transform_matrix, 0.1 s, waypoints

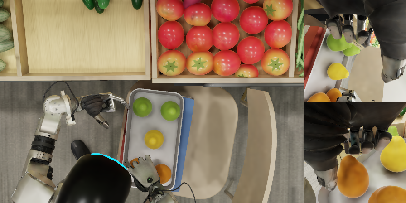R 29 -28 262, -30 25 -92, -60 -80 -3, 63, tips -14 -71 143, -14 -152 137, 5 -90 99, 16 -92 90, 31 -98 80. L 168 79 347, -38 -92 8, 77 -36 -53, 68, tips -24 66 139, -23 152 133, -3 95 93, 11 99 86, 25 101 78. Camera 359 -71 1457, -10 7 -99, 39 -92 -10
right matrix: 0.742 -0.599 -0.301 0.029 -0.543 -0.801 0.254 -0.028 -0.393 -0.025 -0.919 0.262; gripper: 0.063; thumb: -0.014 -0.071 0.143; index: -0.014 -0.152 0.137; middle: 0.005 -0.090 0.099; ring: 0.016 -0.092 0.090; little: 0.031 -0.098 0.080
left matrix: -0.518 0.767 -0.380 0.168 0.143 -0.360 -0.922 0.079 -0.844 -0.532 0.077 0.347; gripper: 0.068; thumb: -0.024 0.066 0.139; index: -0.023 0.152 0.133; middle: -0.003 0.095 0.093; ring: 0.011 0.099 0.086; little: 0.025 0.101 0.078

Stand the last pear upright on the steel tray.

right matrix: 0.737 -0.608 -0.295 0.034 -0.545 -0.793 0.272 -0.030 -0.399 -0.039 -0.916 0.280; gripper: 0.066; index: -0.014 -0.151 0.138; middle: 0.005 -0.090 0.098
left matrix: -0.515 0.767 -0.383 0.168 0.153 -0.358 -0.921 0.078 -0.843 -0.533 0.067 0.347; gripper: 0.067
